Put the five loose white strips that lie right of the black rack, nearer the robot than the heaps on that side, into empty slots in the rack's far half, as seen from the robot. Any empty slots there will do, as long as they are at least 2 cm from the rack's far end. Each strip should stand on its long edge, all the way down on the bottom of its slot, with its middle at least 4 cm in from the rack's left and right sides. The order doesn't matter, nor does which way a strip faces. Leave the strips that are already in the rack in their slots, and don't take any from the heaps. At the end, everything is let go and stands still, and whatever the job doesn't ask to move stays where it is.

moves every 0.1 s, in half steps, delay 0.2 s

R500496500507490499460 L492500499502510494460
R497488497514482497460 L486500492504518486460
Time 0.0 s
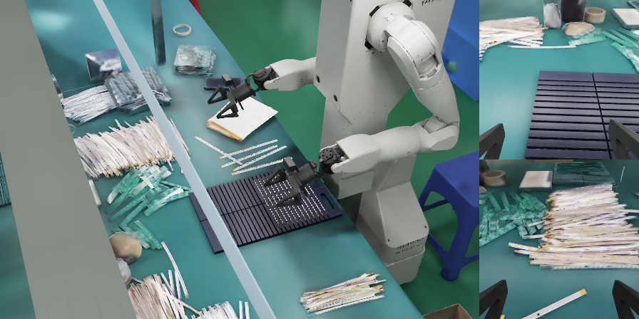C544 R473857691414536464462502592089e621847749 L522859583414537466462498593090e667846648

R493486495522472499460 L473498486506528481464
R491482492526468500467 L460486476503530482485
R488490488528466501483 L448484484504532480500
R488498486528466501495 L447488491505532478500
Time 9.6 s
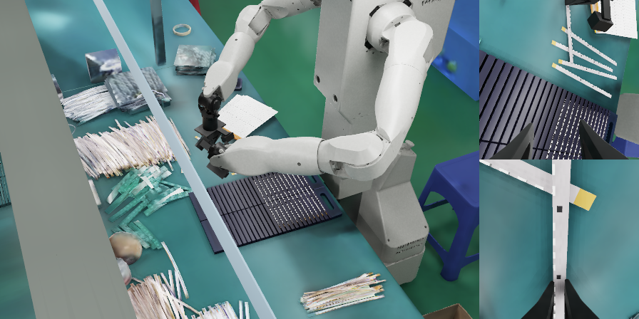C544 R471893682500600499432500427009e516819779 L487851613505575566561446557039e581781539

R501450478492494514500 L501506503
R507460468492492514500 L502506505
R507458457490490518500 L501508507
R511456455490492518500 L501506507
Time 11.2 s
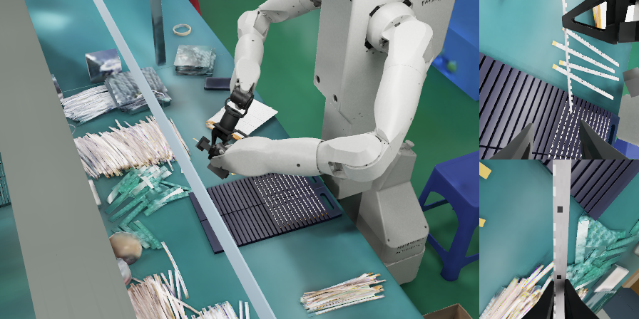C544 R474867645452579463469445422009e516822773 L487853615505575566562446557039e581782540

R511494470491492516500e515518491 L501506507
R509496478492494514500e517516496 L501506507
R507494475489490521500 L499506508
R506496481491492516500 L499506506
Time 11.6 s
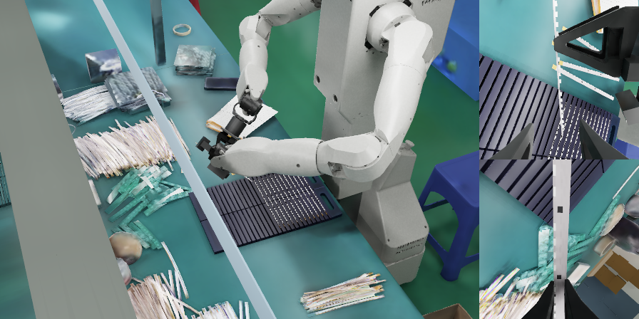C544 R476864635443566450486433427009e518825770 L488854615505575566562446557039e581783540

R505500489494496508500 L499506506
R502496490493496510500 L500504504
R498490488495498507500 L501510509
R501490492496502498500 L501516513
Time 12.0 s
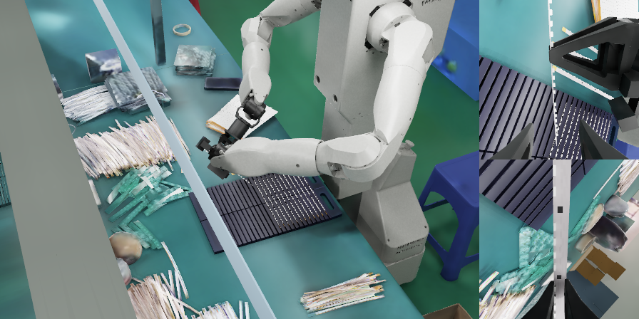C544 R477863631440555443498427431009e519826770 L487855616505575566562446557039e580783541

R501488492497504497500 L504518517
R502488490496504494500 L504516517
R501490494498504495500 L502512512
R501490494497504497500 L501512513
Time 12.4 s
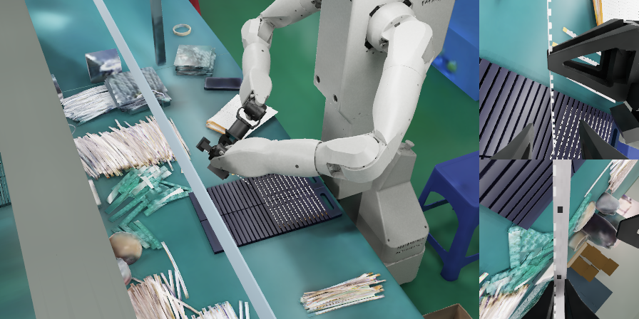C544 R477861629439553441500425433009e520827769 L487856617505575566562446557039e580784541

R501490494497504497500 L501514513
R502490494 L502510510
R503494499 L501506507
L501504503
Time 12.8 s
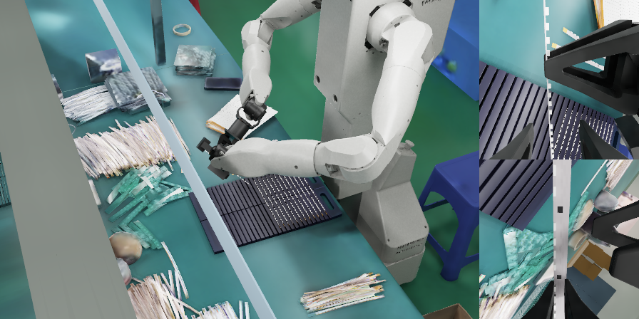C544 R476860628438553441497424435009e520828768 L487858619505575566562446557039e580785542

hold
L500502504
L499502502
L501502503
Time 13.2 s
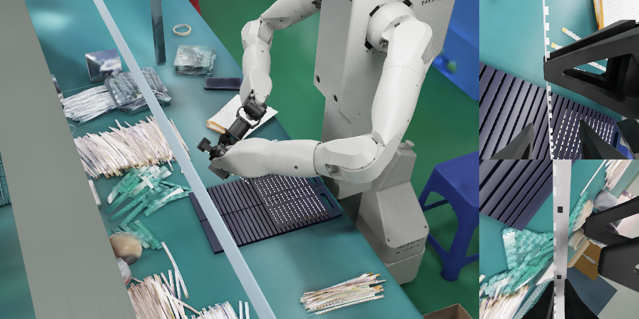C544 R477859627438553442496424435009e520828767 L488859619505575566562446557039e579786542

hold
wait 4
L496506500500500500487
L495512502500500500487
L494516504500500500493
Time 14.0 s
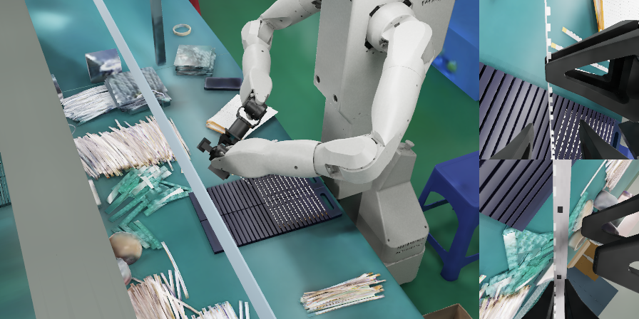C544 R477859627439553442496424435009e520828767 L488859620505575566561446557039e579786542

L497516503
L498516504500500500495
L499514506500500500494
L502510505
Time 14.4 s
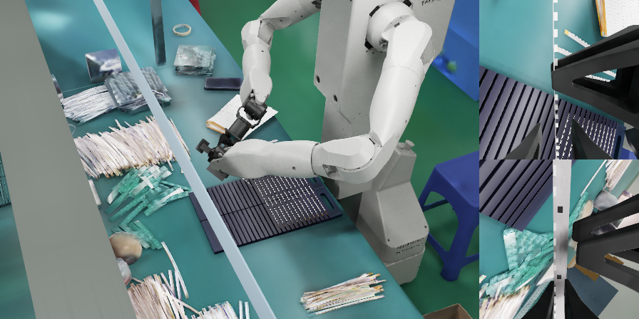C544 R477859627439553442496424435009e520828767 L486861620505575566562446557025e578787543

L501506503
hold
hold
hold
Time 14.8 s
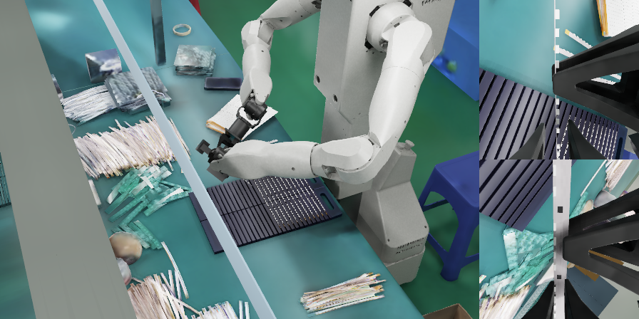C544 R477859627439553442496424435009e520828767 L487862621505575566562445557020e578788544

L500502500500500500481
L500502500500500500481
L500500500500500500493
L501502498
hold
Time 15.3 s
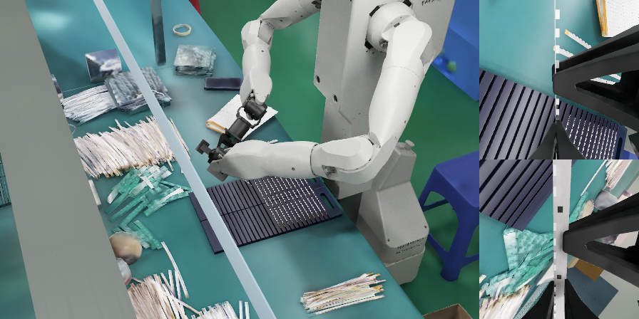C544 R477859627439553442496424435009e520828767 L486862621505575566561445557001e578788544

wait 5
R500500500500500500515
R500500500500500500515
R502498501500500500511
R504498502 L501496503
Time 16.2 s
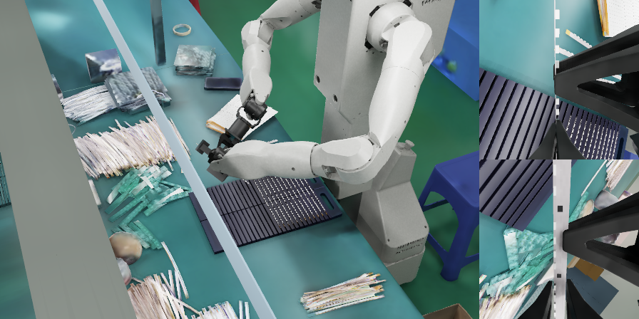C544 R477859627439553442495424435017e520828767 L486863621505575566562446557001e578788544

R511496511509494495500 L508502491494510499500
R514492517517486492500 L515510480485518500500
R520494535524480491500 L522518464477526499500
R517490546527480492500 L514506456475530502500
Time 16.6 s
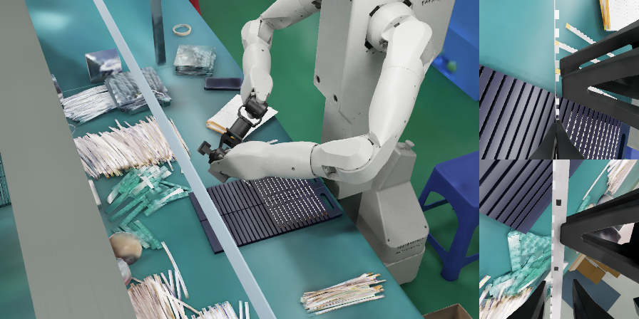C544 R480859628442557442495427432022e519827768 L489866620508577563563447556001e577787544

R522502560528480490500 L514506447474530504500e492486499
R524510560525480491500 L519514445477526503500e505502498
R515510546518486494500 L519516465487516501500
R514516548520488493500 L541538461485518494500
